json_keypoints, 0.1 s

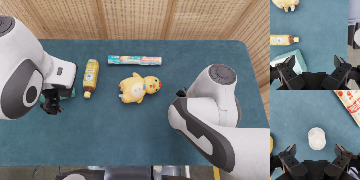R 361 -210 147, -1 -1 -100, -81 -59 1, 85. L 328 253 312, -2 2 -100, -100 2 2, 85. Camera 148 2 867, 37 2 -93, 7 -100 1
{"right": {"points": [362.4, -208.9, 267.3, 403.6, -178.6, 146.7, 319.0, -240.5, 147.8]}, "left": {"points": [330.3, 251.1, 432.4, 275.2, 254.3, 313.6, 380.1, 252.2, 311.3]}}

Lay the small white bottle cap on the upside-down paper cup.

{"right": {"points": [352.1, -207.3, 297.2, 394.3, -176.4, 177.1, 309.7, -238.5, 177.3]}}
